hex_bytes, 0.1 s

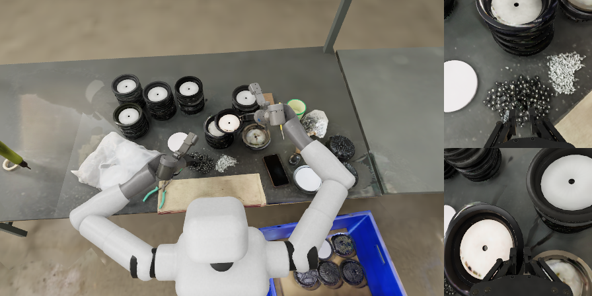R 80 1040 758, -45 74 50, 87 25 42, 10. L -141 1104 575, 33 77 55, 86 0 -50, 19. Camera 1202, -1 87 49, 100 2 0

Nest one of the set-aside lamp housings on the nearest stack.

81A7708A981380D7EDFFF800800800800800800B92
